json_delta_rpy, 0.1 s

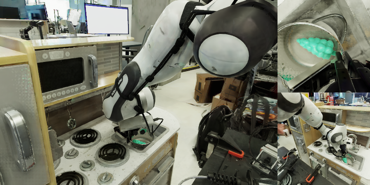R 711 -124 -14, 8 -14 -99, 49 87 -8, 6. Camera 233 397 496, 59 -72 -36, -76 -65 4

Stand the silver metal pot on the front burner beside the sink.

{"arm": {"position": {"x": -1.2, "y": -0.1, "z": 5.2}, "rotation": {"roll": 0.4, "pitch": 0.3, "yaw": 0.0}, "grip": 0.00}}
